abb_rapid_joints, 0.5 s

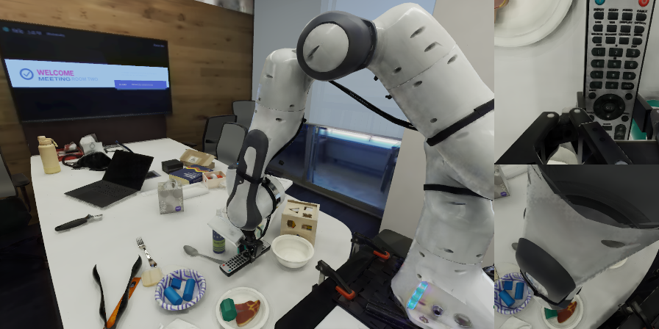R joints 35 43 -14 -130 14 168 97, 469 129 69, 0 -11 -99, 100 4 -1, 49. Camera -35 584 637, 71 -63 -33, -66 -75 2
MoveAbsJ [34.8,42.8,-13.6,-130.4,14.4,168.2,97.0], vmax, fine, tool0;
g_MoveTo 48.9;

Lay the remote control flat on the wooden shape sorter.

MoveAbsJ [37.6,37.9,-15.6,-133.6,13.9,166.5,98.0], vmax, fine, tool0;
g_MoveTo 8.5;
